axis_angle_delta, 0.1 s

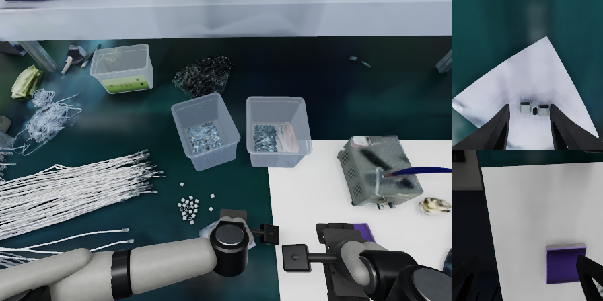R 289 -179 149, -5 1 -100, 100 -1 -5, 89. L 360 17 18, 0 0 -100, -100 6 0, 37. Camera 259 10 669, 49 4 -87, 3 -100 -3

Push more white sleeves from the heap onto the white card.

right gripper: 8.9
left position: 1.1 1.1 2.7; rotation: -0.11 -0.03 -0.99 5.1; gripper: 7.6
